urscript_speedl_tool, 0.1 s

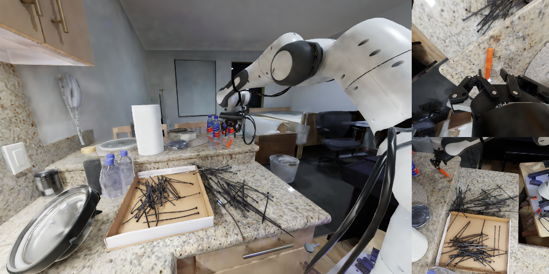R 158 230 926, -2 98 20, -95 -8 31, 56. Camera 416, -1 25 97, 100 3 0

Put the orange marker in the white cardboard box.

speedl(in_tool([0.000, 0.000, 0.000, 0.00, 0.00, 0.00]), a=5)
rq_move(92)
